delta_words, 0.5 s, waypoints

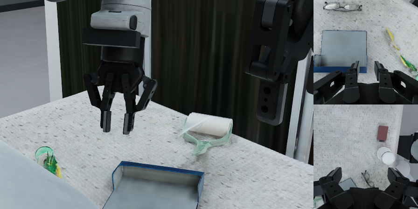R 126 152 371, -2 100 0, -69 -1 -73, 85. L -71 336 716, -8 94 -34, -97 0 24, 30. Camera 460, 0 39 92, 100 0 0

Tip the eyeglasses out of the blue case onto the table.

done
